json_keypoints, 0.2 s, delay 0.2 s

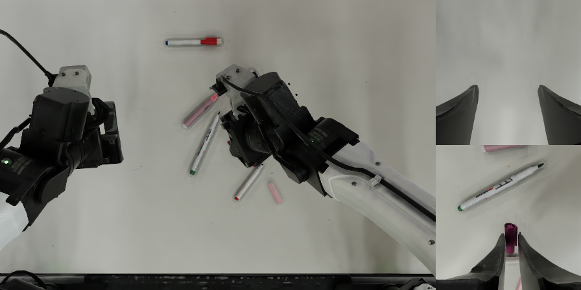R 282 -29 55, 27 51 -82, 63 -74 -25, 13. L 283 222 70, 51 1 -86, 7 -100 3, 67. Camera 151 5 752, 19 0 -98, 0 -100 0
{"right": {"points": [250.0, -89.7, 152.8, 271.6, -16.5, 58.8, 292.1, -40.6, 50.5]}, "left": {"points": [222.2, 221.1, 173.3, 286.0, 178.5, 71.2, 279.7, 265.4, 68.3]}}

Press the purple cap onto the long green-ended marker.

{"right": {"points": [227.2, -109.2, 151.8, 274.8, -29.5, 75.2, 281.9, -45.5, 65.5]}, "left": {"points": [223.0, 215.2, 172.4, 286.0, 171.5, 70.3, 281.2, 258.7, 67.3]}}
